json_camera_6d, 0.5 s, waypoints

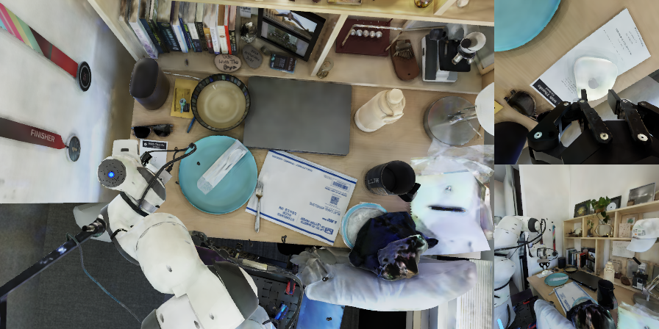R -353 16 1228, -9 -1 100, -70 72 -6, 38. Camera 1285, 0 -9 -100
{"arm": {"position": [-0.353, 0.016, 1.228], "rotation": [0.712, 0.699, 0.070, -0.696, 0.715, -0.061], "gripper": 0.038}}

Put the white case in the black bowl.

{"arm": {"position": [-0.355, 0.016, 1.229], "rotation": [0.712, 0.699, 0.071, -0.696, 0.715, -0.064], "gripper": 0.038}}
